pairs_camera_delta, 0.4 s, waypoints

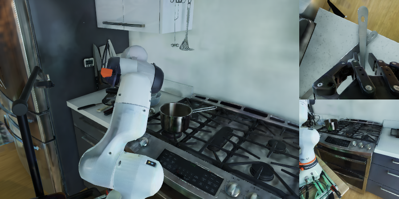R -170 99 1269, -7 98 17, -95 -11 29, 28. Camera 645, 0 -91 -41

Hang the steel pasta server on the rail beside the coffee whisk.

position x=+0 y=+13 z=+16 rotation rx=+1.1 ry=-0.4 rz=+0.4 grip=+1
